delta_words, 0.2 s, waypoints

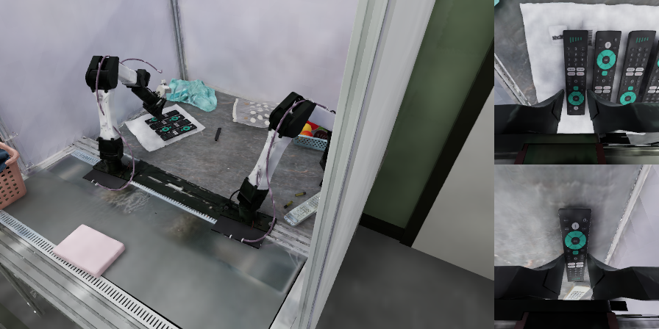R 347 882 1022, 20 96 19, 87 -8 -49, 44. L -456 868 1444, 42 84 34, 62 1 -78, 52. Camera 902, 0 64 77, 100 0 0

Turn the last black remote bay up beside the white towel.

R close 44 L right 1 up 1 near 1 tipaway 0 open 7
